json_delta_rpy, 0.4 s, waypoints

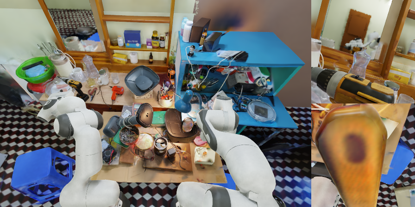R 283 -384 329, -38 -9 -92, 24 -97 0, 19. L 696 676 286, 99 -12 -6, -9 -95 30, 78. Camera -112 -23 1149, 63 0 -78, 2 -100 2

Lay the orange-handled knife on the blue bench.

{"right": {"position": {"x": 53.9, "y": -97.1, "z": 9.4}, "rotation": {"roll": 1.6, "pitch": 0.5, "yaw": -31.3}, "grip": 0.16}, "left": {"rotation": {"roll": 0.0, "pitch": -0.1, "yaw": 0.0}}}
